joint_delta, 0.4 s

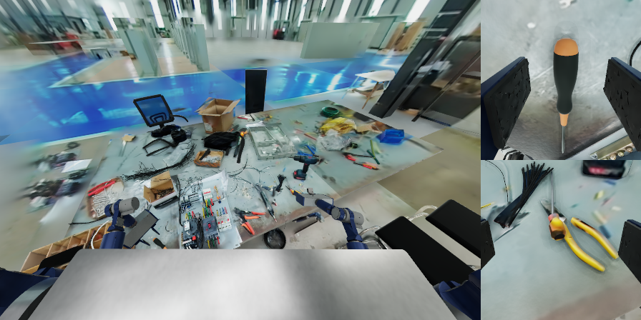R joints -101 80 103 -101 23 46 -12, 575 -390 135, 73 1 -68, -2 -100 -4, 86. L joints -88 -94 73 -98 -1 100 -45, 341 480 59, -5 -10 -99, 88 -48 0, 53. Torso joints 600. Base. Camera 116 2 877, 71 0 -70, 0 -100 0

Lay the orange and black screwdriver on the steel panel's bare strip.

L502504503543497455503482 B500500500
